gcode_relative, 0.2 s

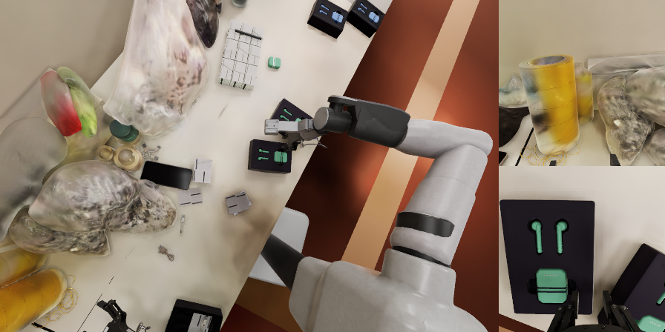R 196 -452 77, 9 3 -100, 23 -97 -1, 30. L 569 223 155, 95 -13 -29, -14 -99 -4, 70. Camera 409 -186 782, -15 -18 -97, -93 -31 20

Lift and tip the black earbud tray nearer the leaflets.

T1 G91 G1 X-0.5 Y5.0 Z-9.3 A-0.6 B3.1 C-0.5 S29.5
